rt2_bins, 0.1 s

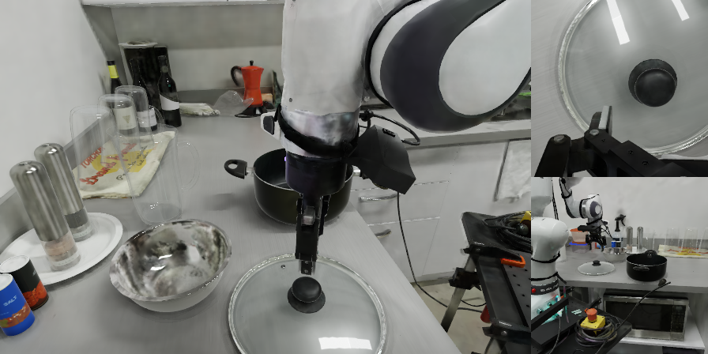R 489 174 124, 0 0 -100, -14 99 0, 88. Camera 416 508 425, 34 -82 -46, -93 -38 -2

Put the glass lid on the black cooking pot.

0 128 129 120 128 128 128 0
